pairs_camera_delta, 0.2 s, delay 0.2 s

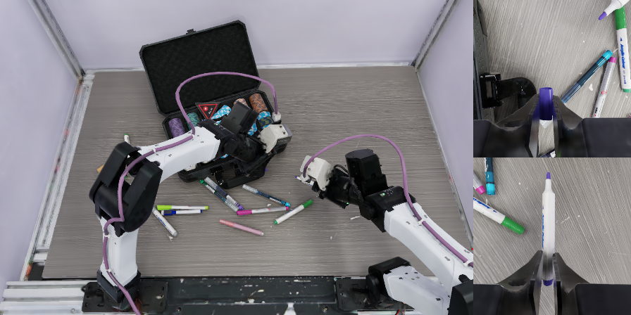R 227 79 948, -46 -9 89, 42 -90 13, 12. L 67 33 999, 65 29 70, 32 73 -60, 11. Camera 951, -3 -50 -86

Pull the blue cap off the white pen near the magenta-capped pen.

R: position x=+42 y=+23 z=+3 rotation rx=-6.4 ry=+2.1 rz=+13.2 grip=-12 | L: position x=+68 y=-42 z=+6 rotation rx=+5.4 ry=-3.0 rz=-9.9 grip=-11
